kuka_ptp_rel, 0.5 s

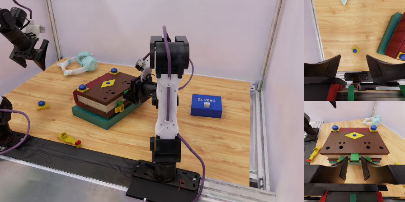R joints 17 91 21 61 -57 -8, 278 -80 115, 28 96 -9, 96 -28 1, 43. L joints 7 62 60 -52 4 6, 258 327 186, 58 -1 -82, -1 -100 1, 89. Camera -556 -440 623, 81 26 -52, 30 -95 0

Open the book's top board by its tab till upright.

R: PTP_REL {A1 0.66, A2 -5.31, A3 2.28, A4 -7.25, A5 0.64, A6 -2.91}
R: GRIP(0.0)
L: GRIP(89.7)
